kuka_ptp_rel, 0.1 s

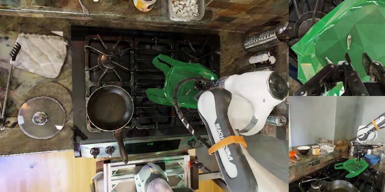R joints -22 -3 2 -133 1 131 23, 469 -174 141, 0 0 -100, 70 71 0, 26. Camera 452 209 770, -1 -21 -98, 0 -98 21

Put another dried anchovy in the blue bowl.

PTP_REL {A1 0.04, A2 -0.04, A3 0.03, A4 -1.09, A5 0.01, A6 1.05, A7 0.29}
GRIP(25.6)
